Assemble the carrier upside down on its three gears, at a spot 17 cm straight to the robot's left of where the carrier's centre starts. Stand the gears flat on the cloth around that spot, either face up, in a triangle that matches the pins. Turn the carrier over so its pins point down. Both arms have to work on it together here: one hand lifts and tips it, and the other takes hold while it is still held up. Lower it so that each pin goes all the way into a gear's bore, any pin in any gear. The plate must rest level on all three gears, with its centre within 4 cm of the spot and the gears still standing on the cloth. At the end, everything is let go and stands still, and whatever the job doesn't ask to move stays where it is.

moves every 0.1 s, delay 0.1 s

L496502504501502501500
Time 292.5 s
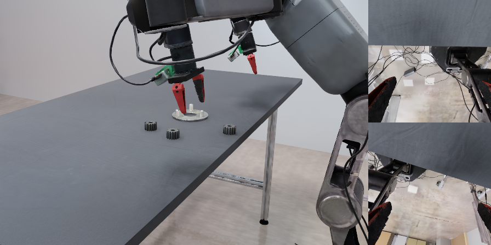C518 R569572621530594483520511597094 L504569484521598494545495589094

L482507516504506503500
L466515534507511505500
L454523553510516507500
L448529570512522508500
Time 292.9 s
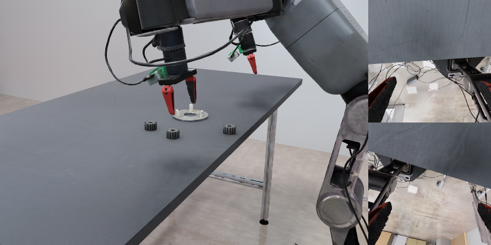C518 R569572621530594483520511597094 L496573493515599500555492583094

L449532584513525510500
L453534595514527511500
L463534602514528512500
L473532602513527512500
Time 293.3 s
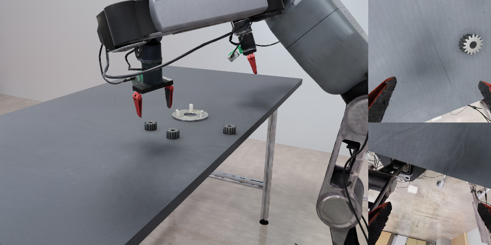C518 R569572621530594483520511597094 L475585524502599515581489557094

L486528597511525512500
L494522585510521510500
L501516567507517508500
L502510542504510505500
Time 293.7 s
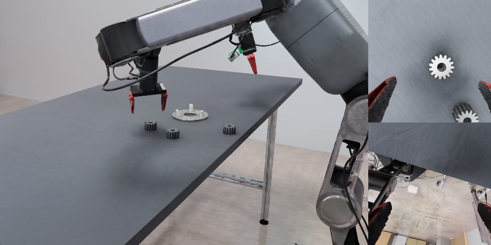C518 R569572621530594483520511597094 L468595558494595531596498527094

L502505519502504502500
L500502505
L498501501
hold
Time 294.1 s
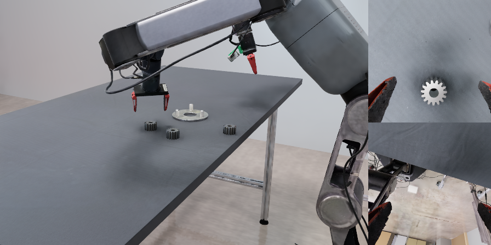C518 R569572621530594483520511597094 L469596566493594534598500521094

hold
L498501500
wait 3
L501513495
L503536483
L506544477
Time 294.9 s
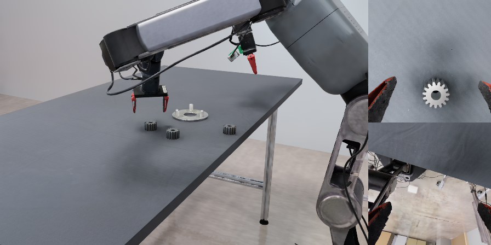C518 R569572621530594483520511597094 L468600565492593535598501520094

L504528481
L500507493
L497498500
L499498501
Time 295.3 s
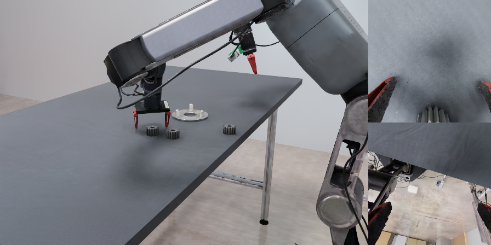C518 R569572621530594483520511597094 L470609559493594533598500521094

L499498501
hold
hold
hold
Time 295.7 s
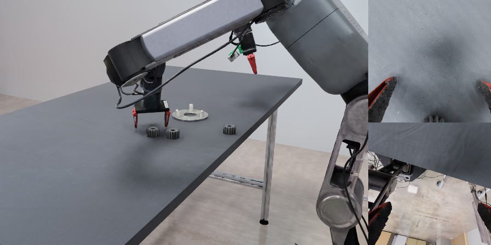C518 R569572621530594483520511597094 L470609559493594534598500521094

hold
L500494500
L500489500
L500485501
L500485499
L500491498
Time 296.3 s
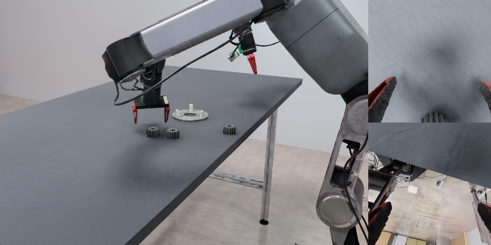C518 R569572621530594483520511597094 L469605561492594535598500521094

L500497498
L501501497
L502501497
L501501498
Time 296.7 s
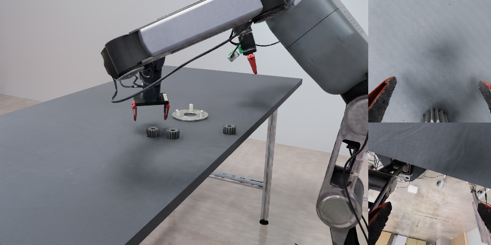C518 R569572621530594483520511597094 L469603560492594535598500521094

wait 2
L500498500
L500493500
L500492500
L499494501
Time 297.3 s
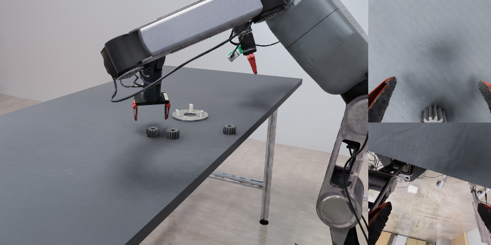C518 R569572621530594483520511597094 L470602560493594534598500521094

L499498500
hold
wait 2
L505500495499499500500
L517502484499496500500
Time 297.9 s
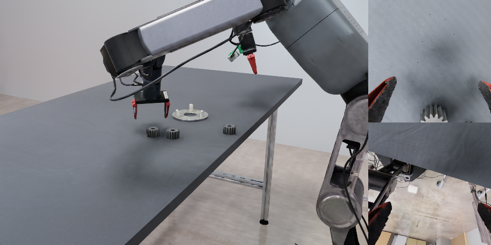C518 R569572621530594483520511597094 L470601560493594534598500521094

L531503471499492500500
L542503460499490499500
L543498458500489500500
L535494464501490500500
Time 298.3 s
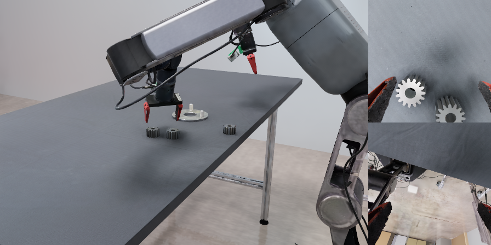C518 R569572621530594483520511597094 L482601549488594532594500534094

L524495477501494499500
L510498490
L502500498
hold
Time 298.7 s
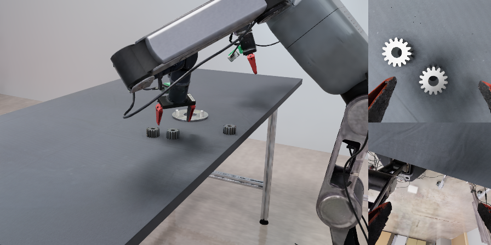C518 R569572621530594483520511597094 L490599541487594531591499541094

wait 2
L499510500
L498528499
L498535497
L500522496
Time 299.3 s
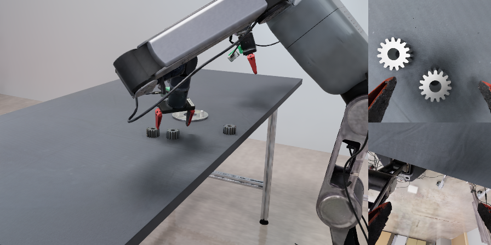C518 R569572621530594483520511597094 L489605541486594532591500540094

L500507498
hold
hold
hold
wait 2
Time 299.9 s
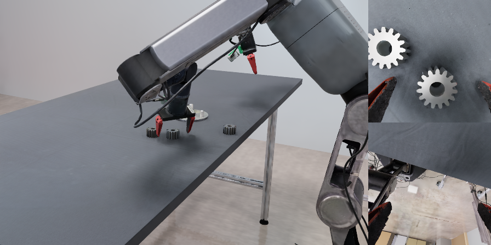C518 R569572621530594483520511597094 L489608540487594531591499541094

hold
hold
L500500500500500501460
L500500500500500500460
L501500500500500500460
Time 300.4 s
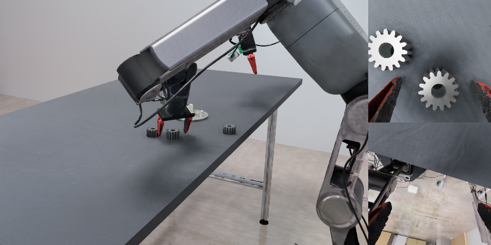C518 R569572621530594483520511597094 L489608540486594532591500541071

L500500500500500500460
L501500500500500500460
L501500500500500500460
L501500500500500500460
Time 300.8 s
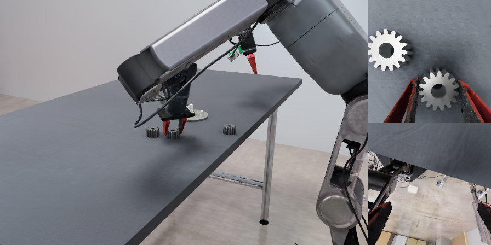C518 R569572621530594483520511597094 L489608540486594532591500541042

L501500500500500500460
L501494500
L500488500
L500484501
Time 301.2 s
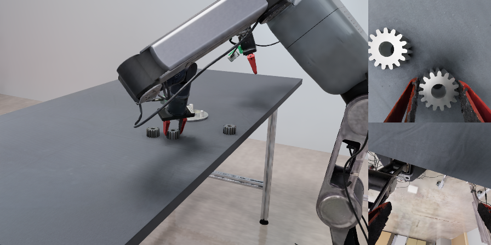C518 R569572621530594483520511597094 L489608540487594531591500541042

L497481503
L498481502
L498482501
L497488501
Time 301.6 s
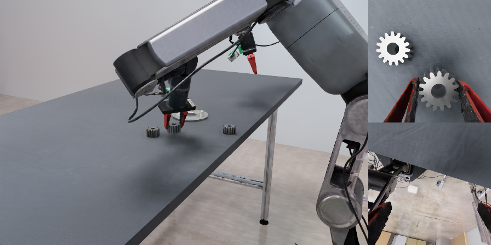C518 R569572621530594483520511597094 L490602540487594531591499541042

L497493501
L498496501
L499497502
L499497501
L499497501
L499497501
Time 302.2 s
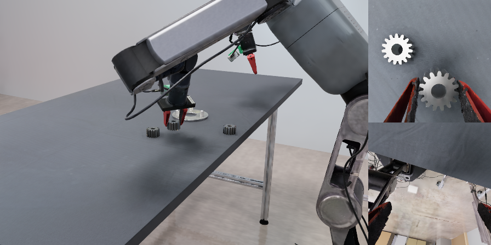C518 R569572621530594483520511597094 L489601540486594531591500541042

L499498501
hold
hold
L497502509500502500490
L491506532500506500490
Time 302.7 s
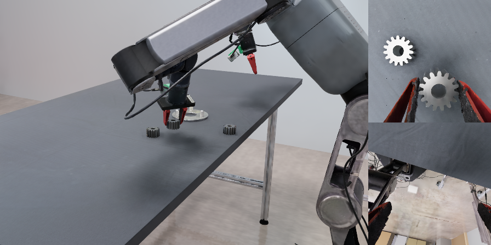C518 R569572621530594483520511597094 L489600540486594531591500541042

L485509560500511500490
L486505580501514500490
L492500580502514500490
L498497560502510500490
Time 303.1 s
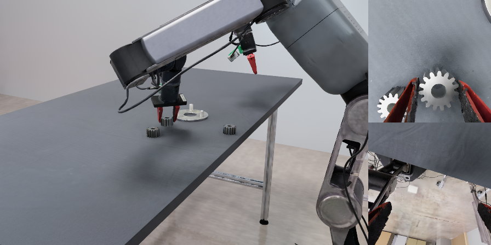C518 R569572621530594483520511597094 L483603560490594531596501528042

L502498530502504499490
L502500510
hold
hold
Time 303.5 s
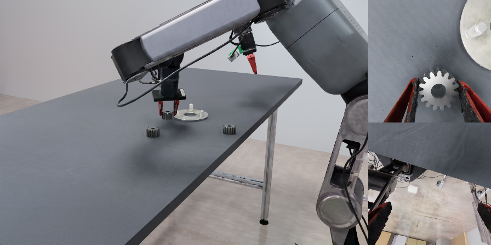C518 R569572621530594483520511597094 L483602572493594534598500521042

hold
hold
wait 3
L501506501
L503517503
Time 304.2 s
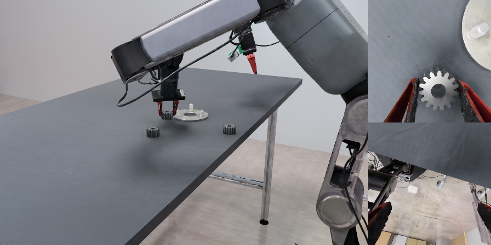C518 R569572621530594483520511597094 L483603572493594534598499522042

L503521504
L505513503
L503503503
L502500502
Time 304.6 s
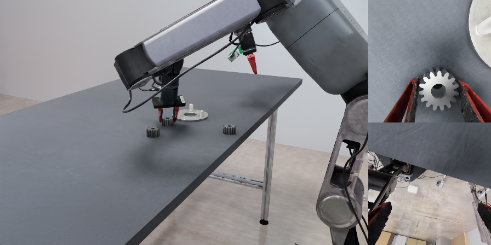C518 R569572621530594483520511597094 L483608572493594533597499522042

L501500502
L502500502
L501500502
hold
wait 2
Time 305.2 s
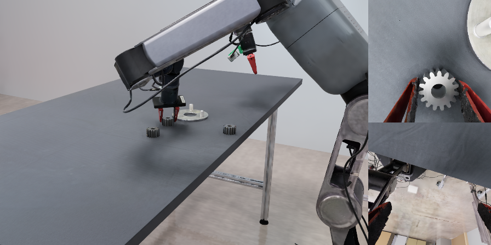C518 R569572621530594483520511597094 L484608572493594534598499522042

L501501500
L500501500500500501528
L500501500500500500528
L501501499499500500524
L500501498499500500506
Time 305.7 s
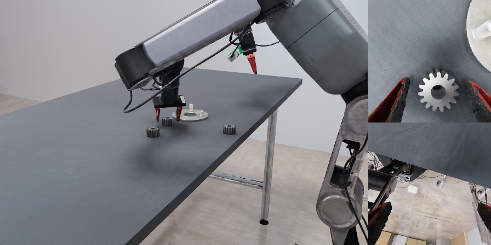C518 R569572621530594483520511597094 L483608573493594534598500522066

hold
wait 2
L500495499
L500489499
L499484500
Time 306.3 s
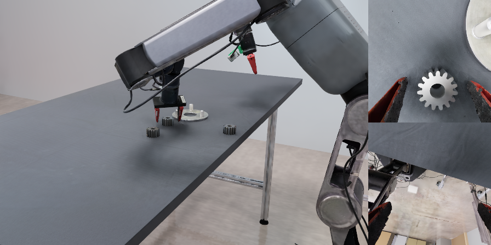C518 R569572621530594483520511597094 L484608573493594534598500522069

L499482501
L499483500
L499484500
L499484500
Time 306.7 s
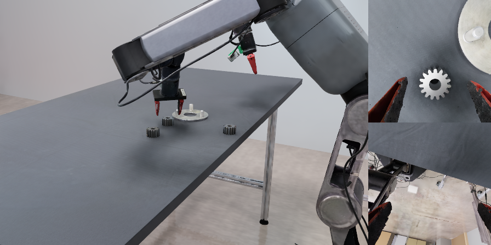C518 R569572621530594483520511597094 L484602573493594534598500521069

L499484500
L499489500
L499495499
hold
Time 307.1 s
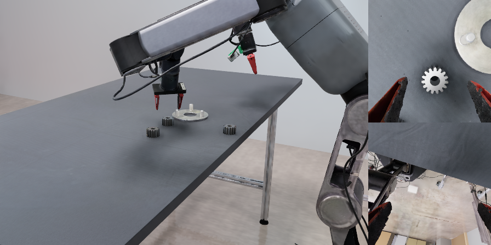C518 R569572621530594483520511597094 L484597573493594534598500521069

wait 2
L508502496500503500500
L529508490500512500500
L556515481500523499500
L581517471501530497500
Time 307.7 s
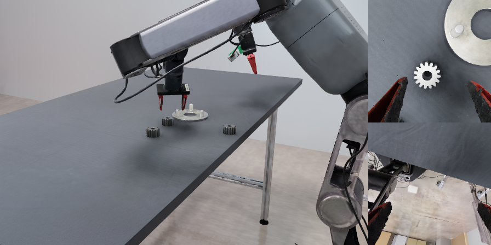C518 R569572621530594483520511597094 L491598571496594535600501509069

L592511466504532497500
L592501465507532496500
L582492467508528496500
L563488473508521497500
